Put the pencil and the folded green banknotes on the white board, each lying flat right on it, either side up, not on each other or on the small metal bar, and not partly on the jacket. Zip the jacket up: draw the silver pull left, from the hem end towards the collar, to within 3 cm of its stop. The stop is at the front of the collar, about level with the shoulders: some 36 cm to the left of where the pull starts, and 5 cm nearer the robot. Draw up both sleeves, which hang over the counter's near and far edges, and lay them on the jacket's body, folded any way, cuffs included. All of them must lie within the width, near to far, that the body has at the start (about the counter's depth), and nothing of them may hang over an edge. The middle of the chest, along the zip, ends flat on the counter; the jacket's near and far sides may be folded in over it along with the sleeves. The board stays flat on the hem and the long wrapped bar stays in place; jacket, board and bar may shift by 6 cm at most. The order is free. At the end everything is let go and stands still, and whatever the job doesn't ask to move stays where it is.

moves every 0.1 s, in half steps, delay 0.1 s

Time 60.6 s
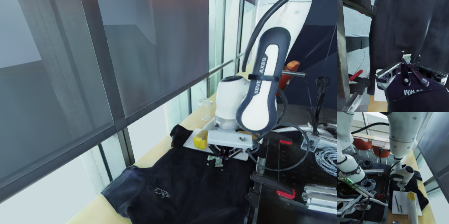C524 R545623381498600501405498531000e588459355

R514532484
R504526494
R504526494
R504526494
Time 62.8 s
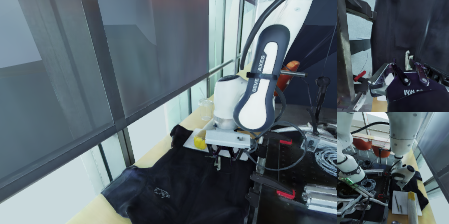C524 R545622380501600500406500535055e588458353

R468478516499502503529
R471480514500502500520
R475482512500500500511
R479484512
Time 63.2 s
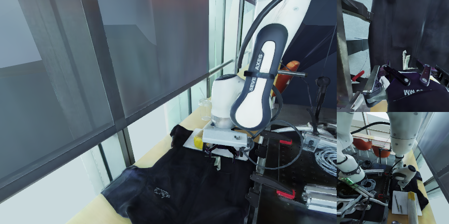C524 R542621381500600500406500535088e588458353

R484484512
R487484515
R488484517
R489486514
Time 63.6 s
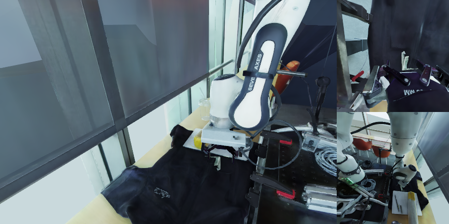C524 R541621381500600500406500535089e588458353

R495488512
R499490507
R502492504
R503492501
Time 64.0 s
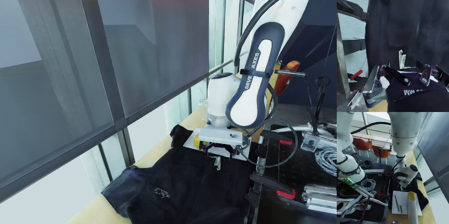C524 R540620383500600500406500535089e588458353

R504492498
R504494498
R504496498
R505498497
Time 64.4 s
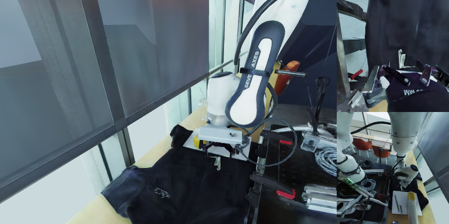C524 R539619383500600500406500535089e588458353

R505500497
R504500496
R503500496
hold
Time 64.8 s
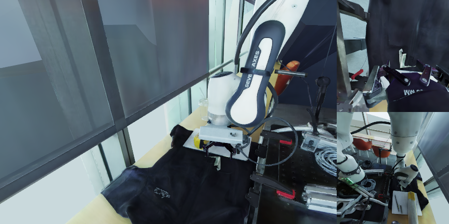C524 R540619383501600500406500535089e589457353

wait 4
R496502504
R492504511499496503500
R490506516
R487506520501494502500
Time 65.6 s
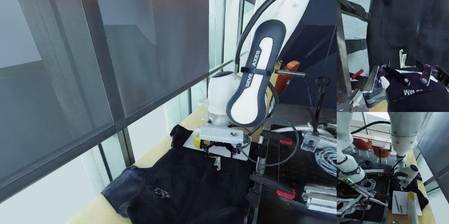C524 R540619383500600500406500535089e589457353

R483508524
R480512523500494500500
R481514525500494500500
R483518524499494498500
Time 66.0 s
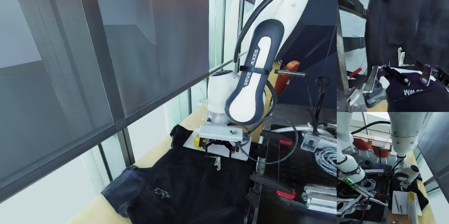C524 R539618385499600500406499533089e589457354

R483522524499494498500
R483526524499492498500
R483528524499492498500
R484530521499494498500
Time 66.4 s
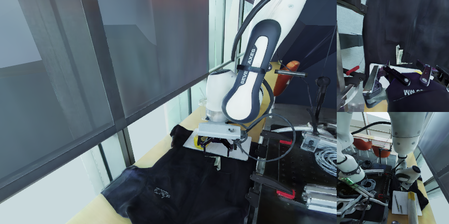C524 R538618387499600500405499531089e590458355

R484534521
R485536519
R485538519
R486536516
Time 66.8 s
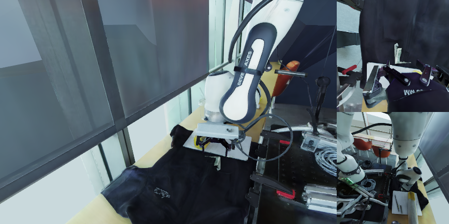C524 R537620389498600500405499530089e589460356

R487538513
R490538512
R491540509
R491542509
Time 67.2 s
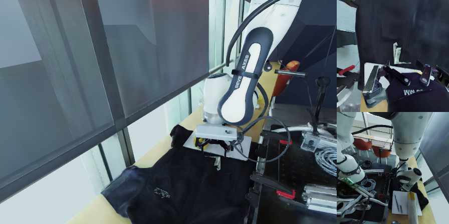C524 R537622390499600500405499530089e588462357

R491542509
R491540509
R489538510
R489538510
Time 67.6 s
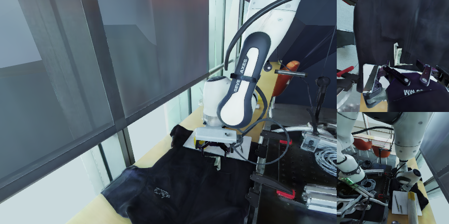C524 R537625390499600499405500530089e587464358

R489538510
R489540510
R489536510
R489530510
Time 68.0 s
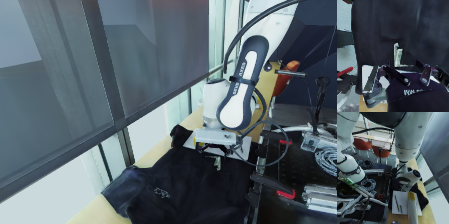C524 R537627390500600499405500530089e586465359

R487526511
R487524511
R489522510
R489522510
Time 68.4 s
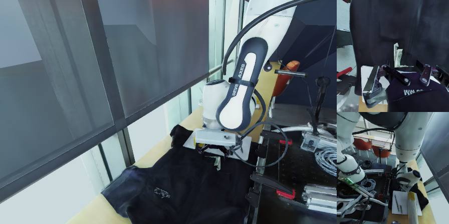C524 R537628390500600499405500530089e586467359

R491522509
R495518507
R497510504
hold
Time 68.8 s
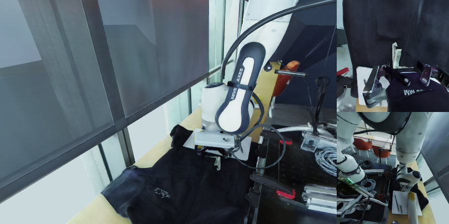C524 R536630391500600499404500529089e585469360

hold
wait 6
R502498499500500500491
R503494501500500500491
R503494501500500500481
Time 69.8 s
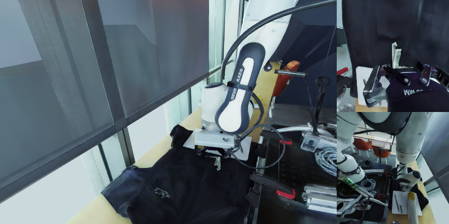C524 R536630391500600499404500528083e585469360

R501496497500500500489
R501492497500500500460
R498494496500500500460
R498494496500500500460
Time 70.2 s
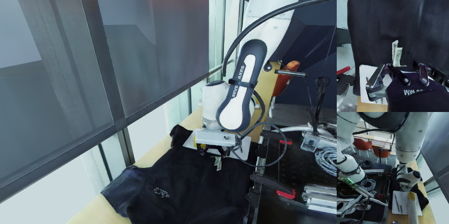C524 R537629392500600499404500529068e586467360

R498494496500500500460
R496494497
R496494497
R496494497
R496494497
R496494497
